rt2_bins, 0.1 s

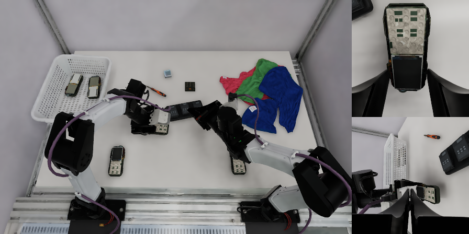R 324 -33 170, 84 48 -27, -4 -43 -90, 0. L 317 147 51, 6 -44 -90, -99 8 -11, 55. Camera -171 11 964, 50 2 -86, 1 -100 -1

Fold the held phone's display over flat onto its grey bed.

0 128 128 128 128 128 128 255 128 128 126 129 130 128 135
